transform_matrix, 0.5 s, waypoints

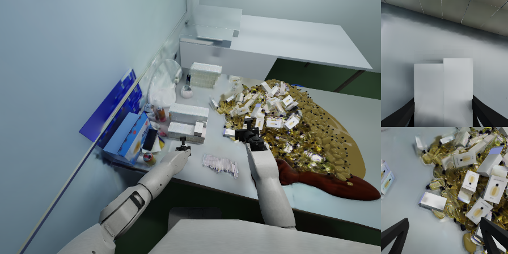R 594 -283 266, 78 -9 -62, 2 -99 17, 89. L 542 104 35, 40 3 -92, 8 -100 0, 54. Base. Camera 161 61 999, 53 -1 -85, 0 -100 1
right matrix: 0.627 0.022 0.779 0.594 0.143 -0.986 -0.087 -0.283 0.766 0.166 -0.621 0.266; gripper: 0.089
left matrix: 0.913 0.083 0.398 0.542 0.076 -0.997 0.034 0.104 0.400 -0.001 -0.917 0.035; gripper: 0.054
base: 0.000 0.000 0.000

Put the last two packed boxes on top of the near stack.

left matrix: 0.921 -0.041 0.388 0.541 -0.036 -0.999 -0.019 0.100 0.388 0.004 -0.922 0.116; gripper: 0.047
